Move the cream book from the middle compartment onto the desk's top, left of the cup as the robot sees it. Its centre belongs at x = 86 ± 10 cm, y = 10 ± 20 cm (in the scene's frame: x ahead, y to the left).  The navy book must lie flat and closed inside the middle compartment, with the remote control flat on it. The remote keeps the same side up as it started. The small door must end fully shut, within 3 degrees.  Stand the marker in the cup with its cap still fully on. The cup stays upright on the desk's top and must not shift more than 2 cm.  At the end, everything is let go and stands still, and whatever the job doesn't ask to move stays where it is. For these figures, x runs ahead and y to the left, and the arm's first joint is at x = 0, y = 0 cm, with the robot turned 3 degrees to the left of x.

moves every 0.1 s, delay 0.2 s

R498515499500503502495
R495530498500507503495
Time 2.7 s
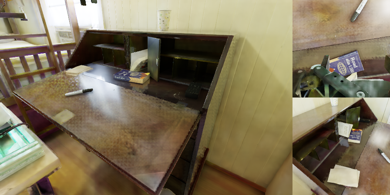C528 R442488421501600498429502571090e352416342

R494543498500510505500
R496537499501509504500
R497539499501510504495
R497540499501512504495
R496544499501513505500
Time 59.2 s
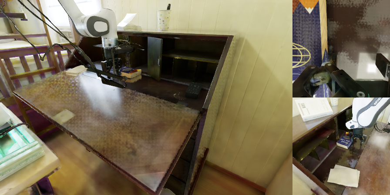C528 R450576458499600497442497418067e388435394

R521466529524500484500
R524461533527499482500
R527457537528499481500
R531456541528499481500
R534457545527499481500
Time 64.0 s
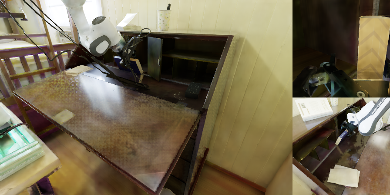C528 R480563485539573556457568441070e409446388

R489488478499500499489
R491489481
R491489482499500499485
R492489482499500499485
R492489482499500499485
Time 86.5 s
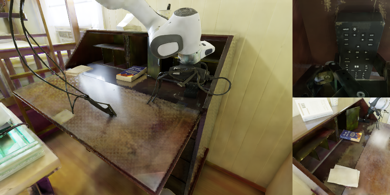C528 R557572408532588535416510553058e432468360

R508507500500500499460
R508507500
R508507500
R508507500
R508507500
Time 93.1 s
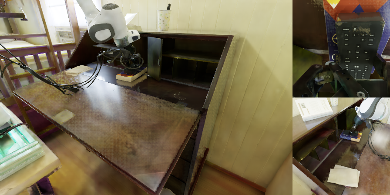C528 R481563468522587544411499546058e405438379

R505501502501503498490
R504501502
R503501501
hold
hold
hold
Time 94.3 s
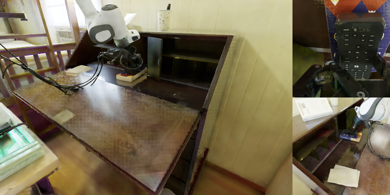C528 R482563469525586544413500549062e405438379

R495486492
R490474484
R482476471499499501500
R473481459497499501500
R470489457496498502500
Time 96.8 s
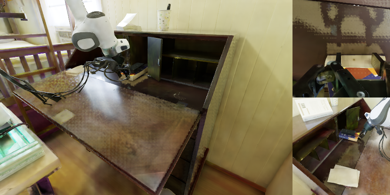C528 R469573450523588541413500550054e406436371

R519498537506507496500
R520497537506506496500
R522497536506505496500
R524497536507505496500
R525496536507504495500
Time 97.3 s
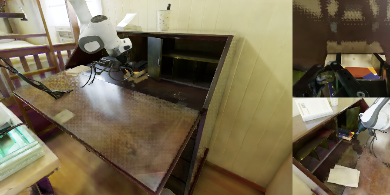C528 R476572465530584545417500555054e410442379

R526497535507503495500
R526497535507502495500
R526497535507501495500
R525497533507501495500
R522497531506501495500
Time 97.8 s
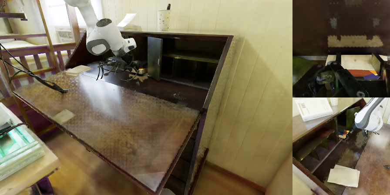C528 R483572475535579550418500558054e414449383

R516497525505500496500
R513497522505500497500
R511496519504500498500
R510495518504501498500
R508495515503501498500
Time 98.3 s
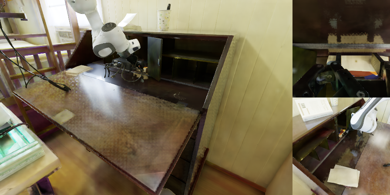C528 R490572483538575554418500558054e418456386

R507495515503500498500
R507495514
R507495513
R507495513
R505495511
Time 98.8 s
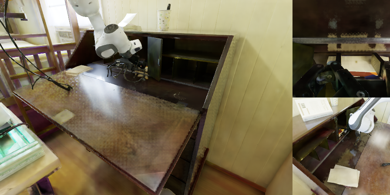C528 R492572487539573555419500558054e419459387

R504496508
R502496506
R502496504
R501496503
R501496503
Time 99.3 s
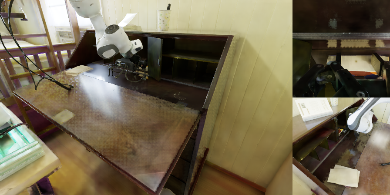C528 R493572489540573556419500558054e419460388

R501496503
R501496502
R500497501
hold
hold
hold
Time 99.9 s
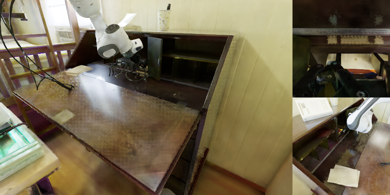C528 R494571490540572556419500558054e419460388

R491495488498500501500
R482490476497500503500
R478487469496500503500
R472481459494500504500
R469477453493500505500
R470477454493500506500
R472469449491500506486
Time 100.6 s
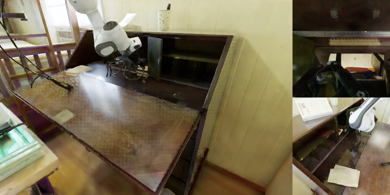C528 R491569485539574555419500558054e416454386

R475462443490500507486
R480451439489500508473
R484442437488500508482
R488437438488501508466
R491436440488501507475
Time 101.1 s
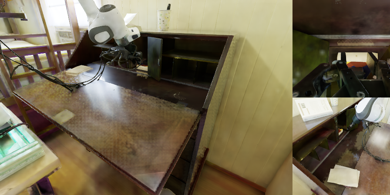C528 R487557471533582548418499558035e405438380

R498440444489501507480
R505445447489500507490
R516451452490500506500
R526453459491500505500
R536459469493500505500
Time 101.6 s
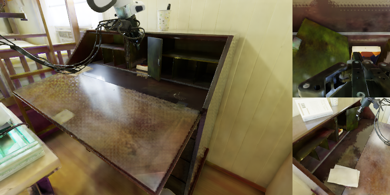C528 R490531452526589536419500558000e387424371

R543464476494499504500
R547476486495499504500
R550486494496499503500
R544498500497499502500
R546506506497498502500
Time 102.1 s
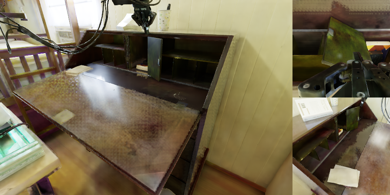C528 R504511441522593530419500559000e388424368

R549510509498498502500
R546510510
R546514510
R544518510
R535526509
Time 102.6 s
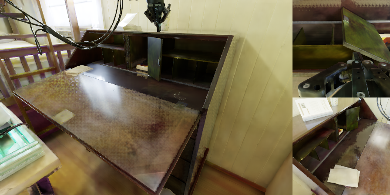C528 R517510442521594529420499559000e398430372

R526533508
R515537507
R508536506
R491527504
R476519502500498498500
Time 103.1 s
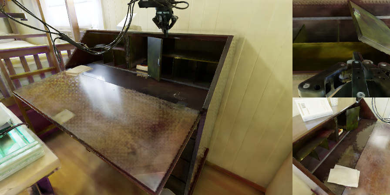C528 R525519445519594528420498560000e406437376

R476512501500498498500
R465507495
R457504489
R458503487
R451504488
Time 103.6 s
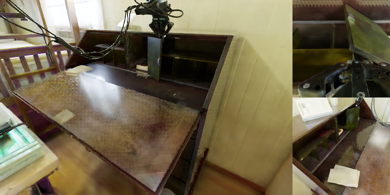C528 R520523447519594527419499559000e404436376

R446504491
R452505493
R449505498
R448505502502500498500
R455505503
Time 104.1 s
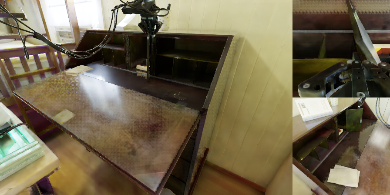C528 R507523445519594527419499558000e394428372

R454507508503500496500
R453508513505500495500
R459508512505500495500
R460512517507500495500
R462515520508500494500
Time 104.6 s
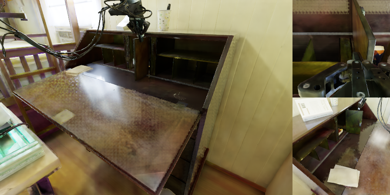C528 R493523450522593530419500558000e386424370

R468516517507500495500
R470519521507500494500
R473521525508500494500
R478518522507499494500
R482522527507499494500
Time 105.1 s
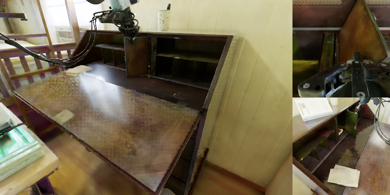C528 R482527460527588538419499559000e382422371

R487524531507498493500
R491524526506498493500
R496526530506498493500
R500527532507498492500
R503524529506498493500
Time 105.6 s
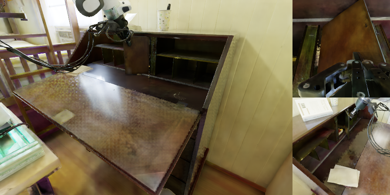C528 R476531471532582547420498559000e384424375

R508522528505499493500
R513519525504499494500
R514516523504499494500
R511513517503499495500
R511511514502499496500
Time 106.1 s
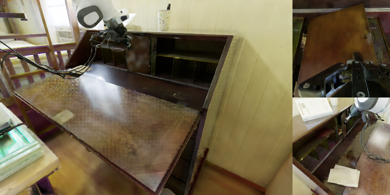C528 R476537482537577552419498559000e390429381

R511509511501498497500
R510507509501498497500
R509506508500498497500
R508507508500498497500
R507507508500498497500
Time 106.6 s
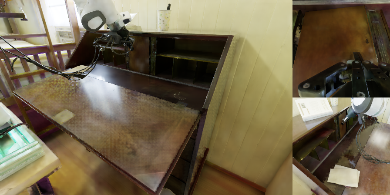C528 R479539487538575554419498559000e394433384

R507508507500498497500
R508508506500498497500
R508508506500498496500
R507508504500499496500
R507507504500499496500
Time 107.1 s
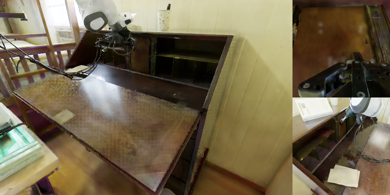C528 R480539490538574555419497559000e396434385

R507506504500499496500
R507506504500499496500
R507506504500499496500
R507506504500499496500
R507506504500499496500
R507506504500499496500
R501503495500499496500
R494500485500499496500
R487497474499499497500
R480494463497498498500
R475489454494498500540
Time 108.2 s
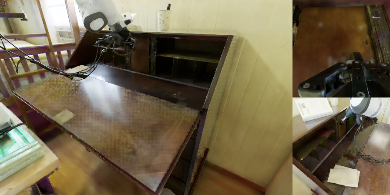C528 R480540489539574555420497560000e395433384

R473485451492498501540
R471486455492497502540
R473487458492498503540
R476491462492499503540
R479494467493500503540
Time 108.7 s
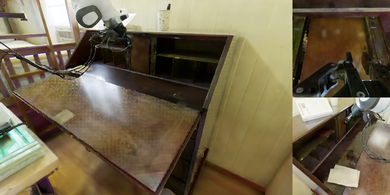C528 R474535478536577552419499558032e389427377

R481497472494500503540
R483499476495499502539
R485500478495499502529
R487501479495499502520
R487501480495499502511
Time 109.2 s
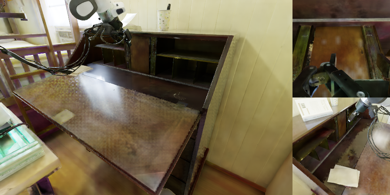C528 R470531471533581548419499558079e381423373

R487501480496500502500
R488502483496500501500
R489503485497499500500
R491504488
R492505489
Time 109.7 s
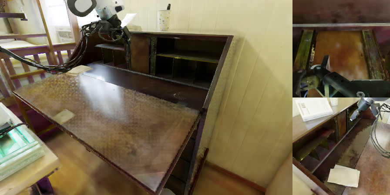C528 R468530468532583546419499559090e378421371

R492505490
R492505490
R494503491
R496501494
R498500496
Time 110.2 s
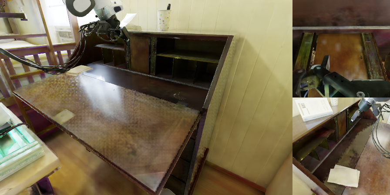C528 R467531467532584545419499559090e378421371

hold
hold
hold
R502500501
R502501501
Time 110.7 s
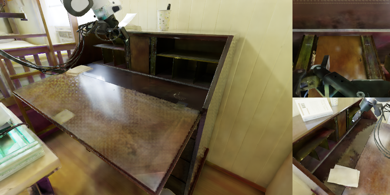C528 R466531465532584544419500558090e376420370

R501501502
R501501502
R501501502
R501501502
R501501502
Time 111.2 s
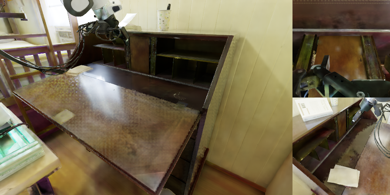C528 R466531465532584544418500558090e376420370

R501501502
R501501502
R501501502
R501501502
R501501502
R501500502
R502500502
R502500502
R501500501
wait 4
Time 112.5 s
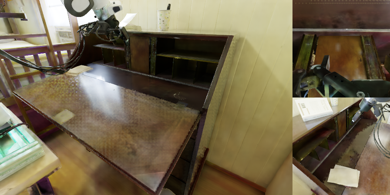C528 R466532466532584544418500558090e377421370

hold
hold
hold
hold
hold
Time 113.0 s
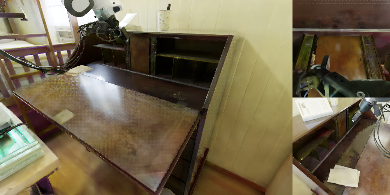C528 R466532466532584544418500558090e377421370

hold
hold
hold
hold
hold
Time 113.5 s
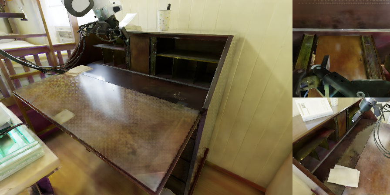C528 R466532466532584544418500558090e377421370

done
